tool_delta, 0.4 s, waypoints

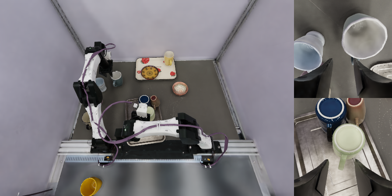R -48 715 263, 19 47 86, 98 -1 -21, 49. L -304 705 588, 2 95 31, 100 -1 -2, 39. Camera 852, -3 88 48, 100 4 0

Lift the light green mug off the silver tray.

R501499500500499502499 L502499471501504498501
